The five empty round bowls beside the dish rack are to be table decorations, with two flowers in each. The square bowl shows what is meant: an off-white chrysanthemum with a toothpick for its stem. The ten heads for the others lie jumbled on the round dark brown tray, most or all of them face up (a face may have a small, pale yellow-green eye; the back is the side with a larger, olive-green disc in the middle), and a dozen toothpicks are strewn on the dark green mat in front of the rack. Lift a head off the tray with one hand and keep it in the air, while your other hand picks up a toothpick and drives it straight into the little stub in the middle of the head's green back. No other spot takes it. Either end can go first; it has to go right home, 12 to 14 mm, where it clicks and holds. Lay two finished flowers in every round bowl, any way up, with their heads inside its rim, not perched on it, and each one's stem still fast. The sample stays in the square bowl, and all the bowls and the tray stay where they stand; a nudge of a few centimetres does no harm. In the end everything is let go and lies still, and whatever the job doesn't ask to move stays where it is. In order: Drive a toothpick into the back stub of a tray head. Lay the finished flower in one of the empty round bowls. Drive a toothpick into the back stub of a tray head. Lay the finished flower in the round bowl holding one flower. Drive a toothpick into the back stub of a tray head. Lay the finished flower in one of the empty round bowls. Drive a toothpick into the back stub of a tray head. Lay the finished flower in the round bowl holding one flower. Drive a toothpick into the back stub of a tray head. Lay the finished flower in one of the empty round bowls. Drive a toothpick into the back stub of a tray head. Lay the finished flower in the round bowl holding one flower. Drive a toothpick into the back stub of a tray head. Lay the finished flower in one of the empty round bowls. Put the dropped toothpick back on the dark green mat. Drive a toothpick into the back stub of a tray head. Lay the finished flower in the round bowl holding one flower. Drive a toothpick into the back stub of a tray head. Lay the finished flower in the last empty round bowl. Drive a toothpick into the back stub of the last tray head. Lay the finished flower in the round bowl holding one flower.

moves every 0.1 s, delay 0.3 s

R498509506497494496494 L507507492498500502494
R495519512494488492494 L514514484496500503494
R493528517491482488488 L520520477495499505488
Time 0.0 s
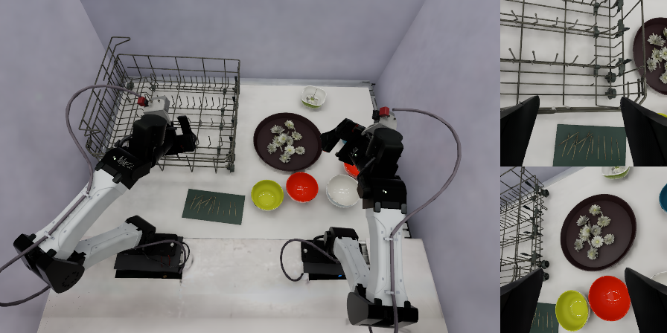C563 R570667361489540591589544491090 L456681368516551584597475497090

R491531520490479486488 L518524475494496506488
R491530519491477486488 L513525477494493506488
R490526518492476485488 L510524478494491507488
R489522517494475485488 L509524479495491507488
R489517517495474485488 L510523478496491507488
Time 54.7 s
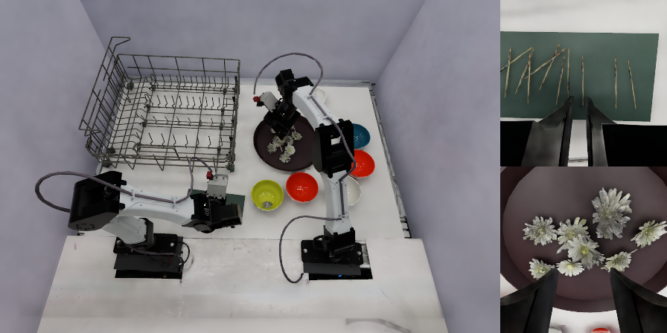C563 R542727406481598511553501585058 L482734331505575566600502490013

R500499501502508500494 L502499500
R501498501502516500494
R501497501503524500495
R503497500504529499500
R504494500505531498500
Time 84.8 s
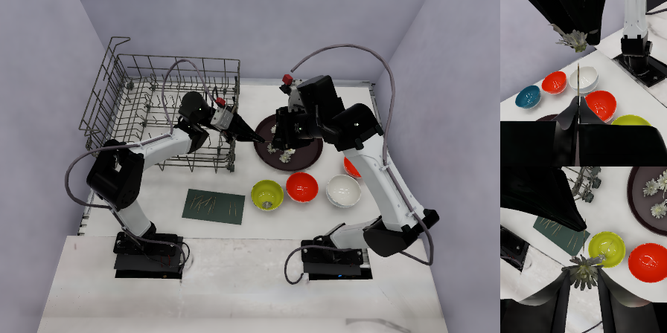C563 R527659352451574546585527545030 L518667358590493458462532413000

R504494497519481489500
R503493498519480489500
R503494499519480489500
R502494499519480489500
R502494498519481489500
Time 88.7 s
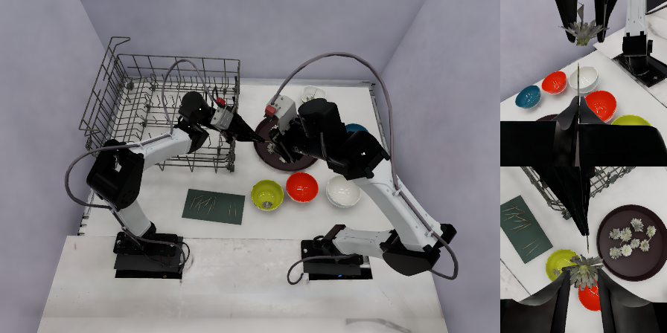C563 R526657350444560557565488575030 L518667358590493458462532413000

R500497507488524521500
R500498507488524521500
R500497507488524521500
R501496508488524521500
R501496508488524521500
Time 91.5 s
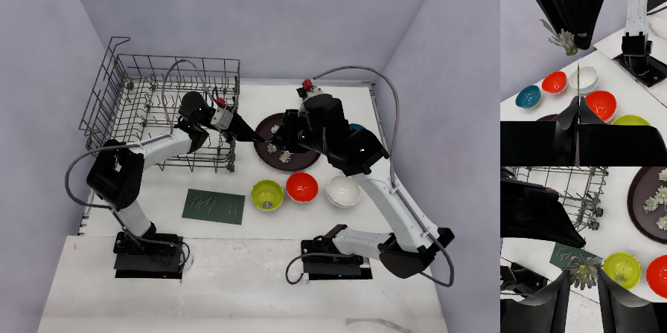C563 R527658354453560565587542525030 L518667358591493458462532413000

R498500498
hold
hold
hold
hold
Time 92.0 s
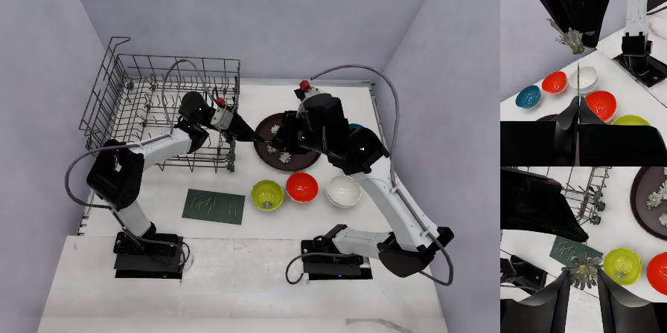C563 R526659353451561562587541527030 L518667358591493458462532413000

hold
R499499500
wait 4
R498502501499500500500
R497503502
R497505503498500499500
R496506504
R496506504498500499500
R497506503498500499500
R497505503
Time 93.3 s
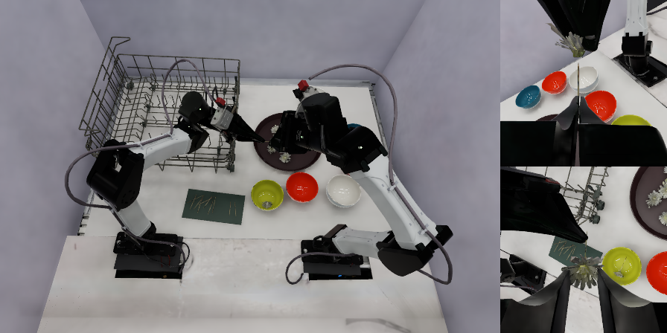C563 R526659353452562562587541527030 L518667358591493458462532413000

R497505503498500499500
R497505503
R496506504497500499500
R497505503
R498505502
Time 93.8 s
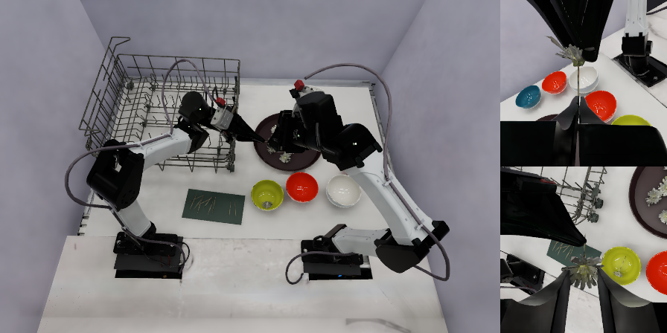C563 R525661354453565560588540526030 L518667358591493458462532413000

R499506501
R500506500
R500506500
R500506500
R500506500
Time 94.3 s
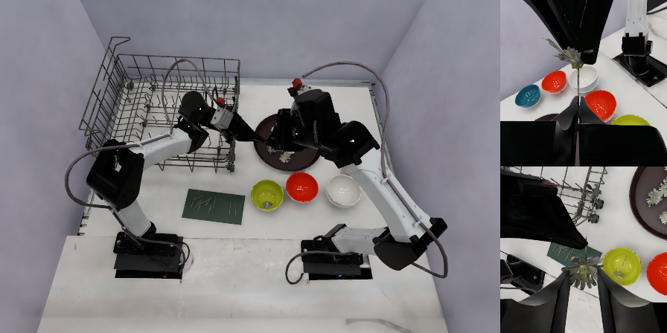C563 R524662355453565560588540526030 L518668358591493458462531413000

R500506500
R500506500
R500505500
R500505500
R499505499
R500505499
R500505499
R500505500
R500504499
R500504499
R500503500
R500503500
R502500498
R502499498
R502499498
R501501499
R500502500500500498500
R500502501
R500502501
R500502501
R500502501
R500502501
R500502501
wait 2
R501500500 L500499500501500500514
R501499500500500500500 L500499500501500500513
R506497494502495500500 L498498496494495502511
R510489489506491502500 L496498492487490504500
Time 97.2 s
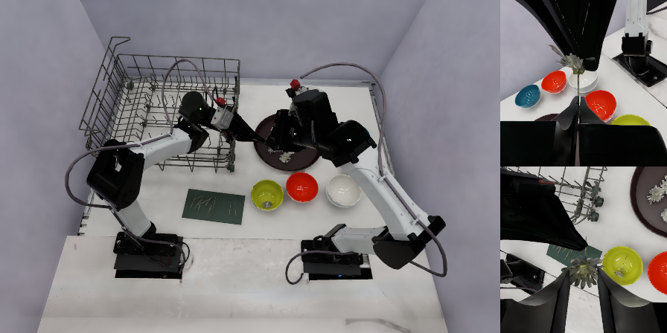C563 R524663355453566558588540525030 L518668358591493458462531413001

R510492488510484503500 L501501482480485506500
R509497489513478504500 L507508474476483508500
R504504492515473505500 L510519474473481511500
R498507497516470506500 L509530479471479514500
R493506500518468507500 L501540487471477517500
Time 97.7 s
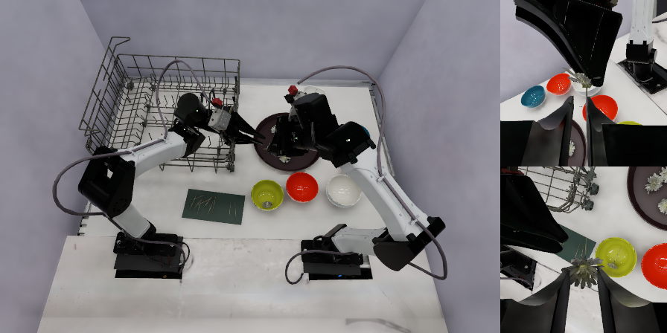C563 R526669352453571552588537530030 L518663354593490465469530410013

R491504501520467507500 L495546490472476518500
R490502500521466508500 L488552490473476519500
R491501500522466508500 L484557490475476520500
R492502500522467509500 L480561490477477521500
R493503500521467508500 L476564491479477522500
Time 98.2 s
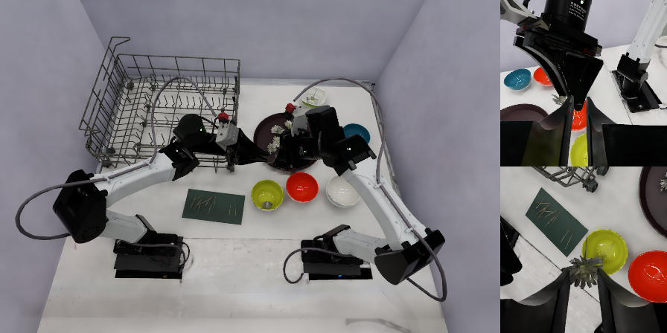C563 R529681349439570538575535556030 L520666343599493487488507401013

R492496501519474508500 L480556495483482519500
R492496501518475508500 L477557495485483519500
R492500502517475507500 L474558495486483519500
R494502502515478507500 L474557493487485518500
R495505502514477506500 L471557491488485518500
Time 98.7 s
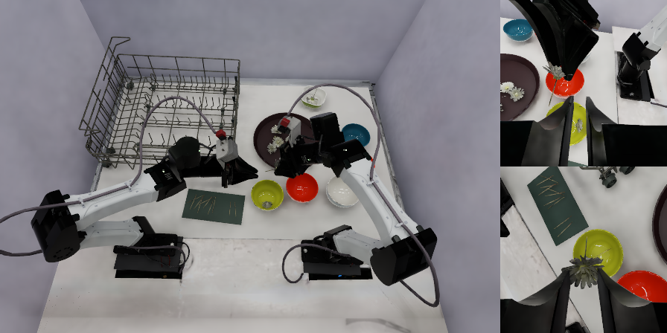C563 R530690348427564523552530580030 L514678338599509511512490401013

R496505500515477506500 L469557493489485518500
R496504500514478506500 L469558493490486518500
R497509497513475506500 L468560492489484520500
R497513496513473506500 L470559492487482521500
R498517495513470506500 L476556492484480521500
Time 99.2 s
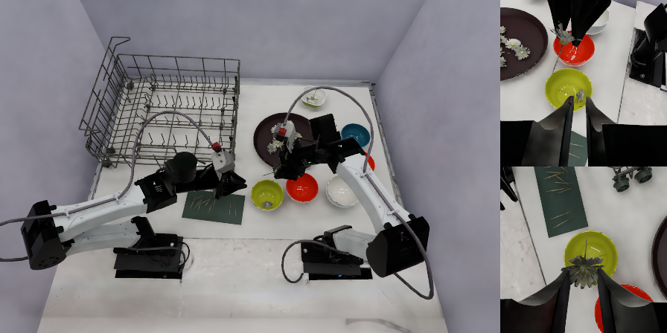C563 R529696348422561511531523592030 L505690335593524526530486406013

R498519493514469506500 L480553495482478520500
R498519493514469507500 L485549497480476519500
R498519493514469507500 L488544499479476518500
R497522494512474508500 L492535500480476515500
R496523495511479508500 L493527500482477512500
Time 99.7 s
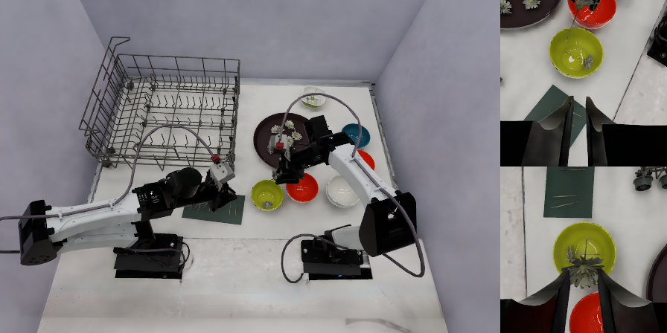C563 R530706347422561492501515599030 L499703331582544538549483415013

R494516496509485508500 L493522499486481510500
R492512499508491508500 L492520498488484509500
R490508503507495508500 L491518498490487508500
R490508504506497508500 L492517498491489508500
R490506504505498507500 L493516498492491507500
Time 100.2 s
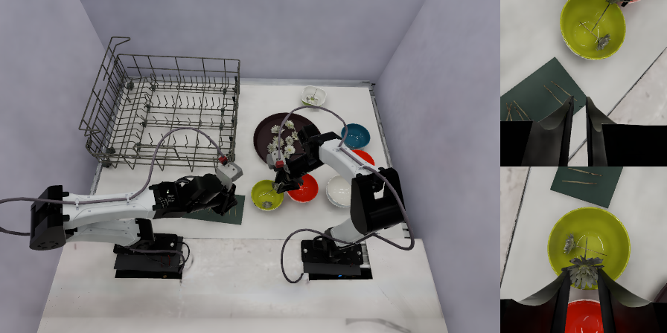C563 R531719344426562475475509596030 L499712330565562545569477432013

R490503504504498507500 L493515498493492507500
R490500504504498507500 L493514497494493507500
R490499504503498507500 L493513497494494507500
R490499503503499507500 L493513497495495506500
R490500502503499507500 L493514498495495506500
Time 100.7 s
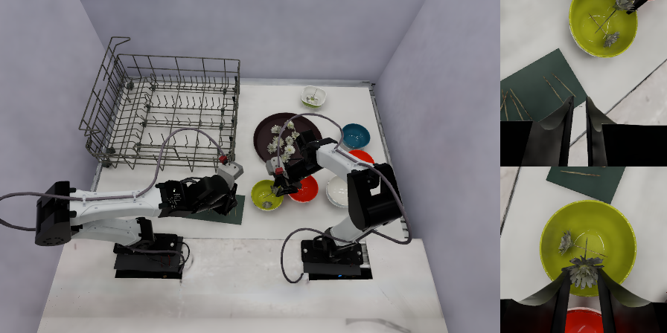C563 R531726344426562475473506596030 L498714330557567546577475441013

R490497502503499507500 L493513498496495506500
R491494503502499507500 L493512498496496506500
R491491503502499506500 L493511498497497505500
R492490502501499506500 L493509499497498505500
R492490502501499506500 L493510499498498505500
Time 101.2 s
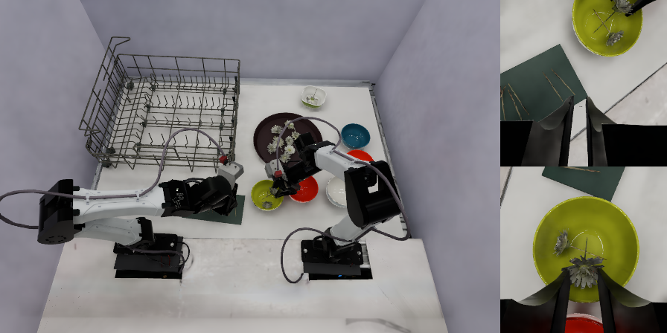C563 R530729344426562475472504596030 L498715330554570546580475445013

R492490502501499506500 L494509499498498505500
R493490502502499506500 L496506500498498503500
R494491502502500504500 L497503500
R496493503502500503500
R497494503
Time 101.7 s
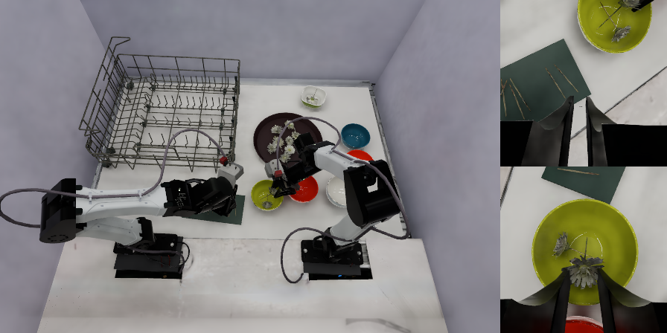C563 R529729344424560475471504596030 L497717330551573546582477447013

R499495503
R500496503
R500497503
R500497503
R500499502
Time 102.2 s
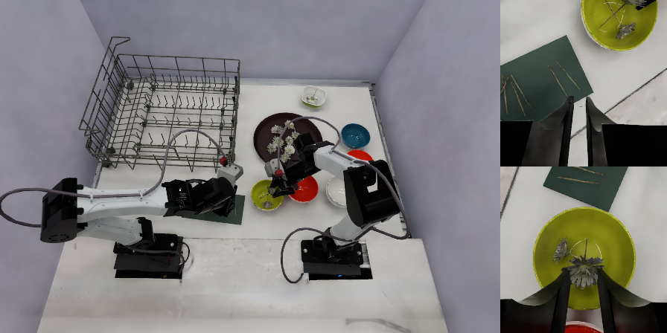C563 R528728344423558474471503596030 L496718329550574546582477448013

R500500502
hold
hold
hold
hold
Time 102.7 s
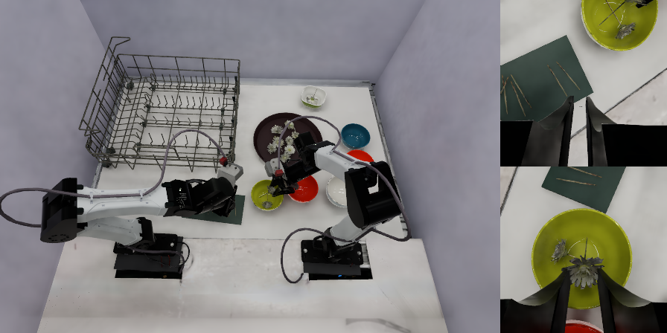C563 R528727345422558475471501596030 L496718329550574546582477448013

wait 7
R501500500500500500517
R501500500500500500517
R501500500500500500514
hold
hold
hold
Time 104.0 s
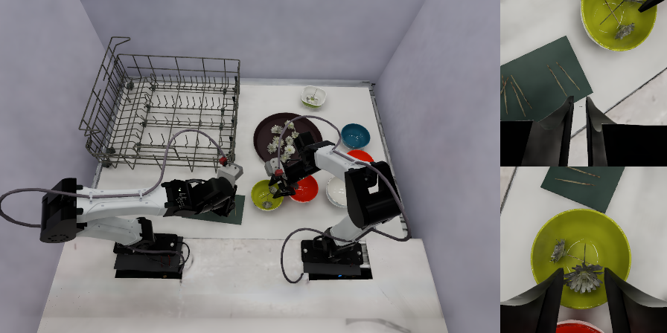C563 R528727345422558476471501596046 L496718329550574546582477448013

hold
R502486502500501499500 L501502499499499501500
R505471505500502498500 L501504498497497502500
R505466506500503498500 L501505498497496503500
R507471510497508495511 L500508499496493504500
R509484511493513491511 L498512498494492507500
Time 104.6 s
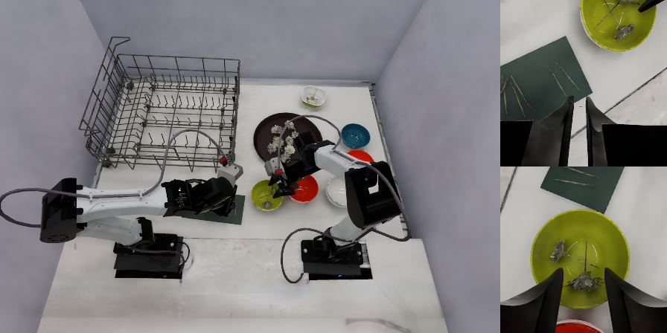C563 R527725345422558476471501596046 L497718329550574546582476448013

R509497517490519487508 L496514497494490508500
R508504524490523484500 L495514498495489509500
R507509529490526483500 L494514499497488509500
R506511534492527483500 L492514500498487510500
R504513537492528483500 L492514501500486510500
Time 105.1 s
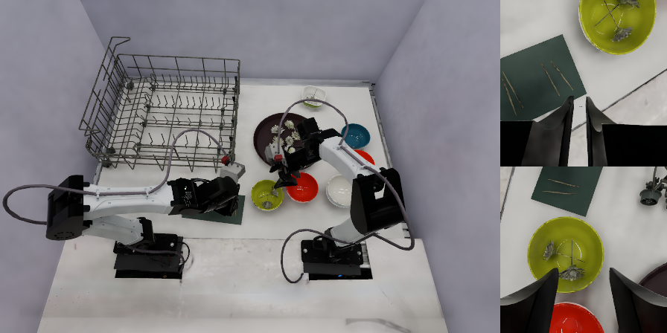C563 R528715351423561484481502598057 L499718329547576545585474455013

R503515537492528482500 L491513501501486510500
R503515538492529482500 L491513502503486510500
R504514539493529482500 L490512503504486510500
R505514539494529483500 L490512504505486510500
R505514539494529483500 L489511505505486510500
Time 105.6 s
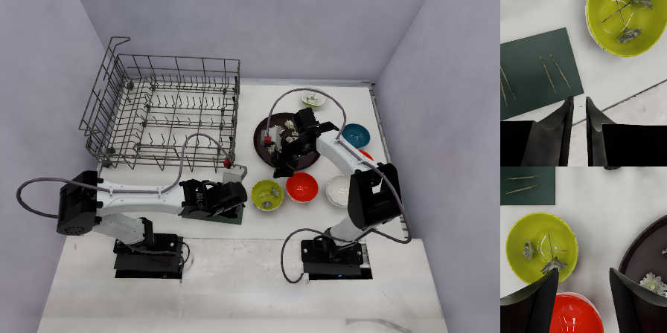C563 R529716362432574498512513599057 L500721327537580547591478465013

R505514538495529483500 L488511505505486510500
R505514538495529482500 L488510505506486510500
R506514536494529482500 L488510505506486510500
R507514535494529482500 L487510505506486510500
R508515532493530482500 L487510505507486511500
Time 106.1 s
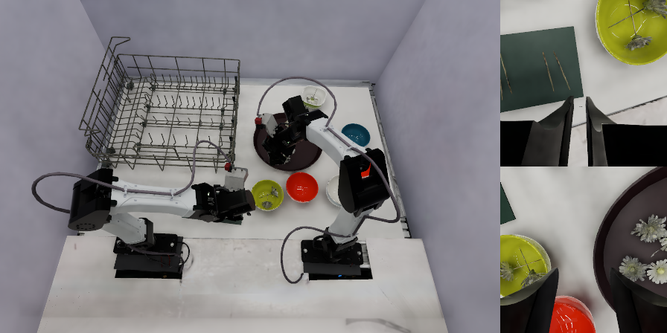C563 R530718374446584509540516590057 L501723327528581552595483476013

R509515530493530481500 L486511505507486511500
R509515529492529481500 L486511505507486511500
R510515526493528481500 L485511506507487511500
R511514517494521485500 L484508506507489510500
R511517509494518486500 L484509506507490511500
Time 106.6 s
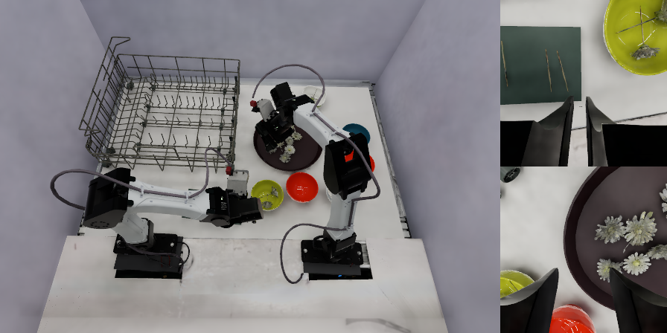C563 R529721389468593518570511570057 L502726327516580558599488490013

R510517506495515488500 L484511505507491511500
R508517507497512490500 L485512505507492511500
R507519505498509492500 L484513505507493510500
R506518502498506493500 L484511505506494510500
R505517502499504494500 L485511505506494509500
